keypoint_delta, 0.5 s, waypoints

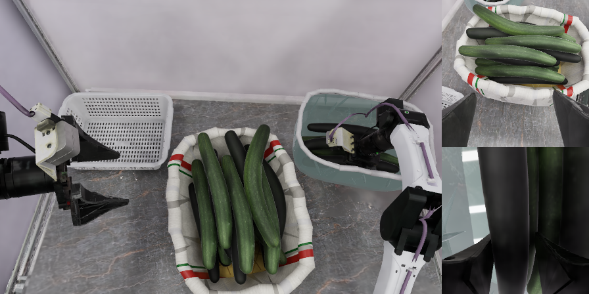R 415 833 413, -29 95 10, 14 -6 99, 44. L -171 474 208, 90 31 29, 32 -2 -95, 87. Camera 888, 1 87 49, 100 -1 0

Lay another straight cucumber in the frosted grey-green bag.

R465395489497496590544462576 L500500500500500500500500500
